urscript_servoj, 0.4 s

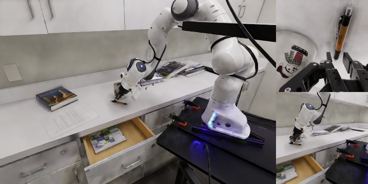R joints -17 44 26 -114 -133 164 105, 622 150 31, 58 7 -81, -31 94 -14, 28. Camera -49 747 555, 55 -69 -47, -78 -62 0
servoj([-0.2976, 0.7656, 0.4524, -1.9812, -2.3208, 2.8606, 1.8314])
rq_move(174)

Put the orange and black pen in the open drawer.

servoj([-0.2742, 0.8119, 0.4316, -1.9335, -2.2984, 2.8773, 1.7825])
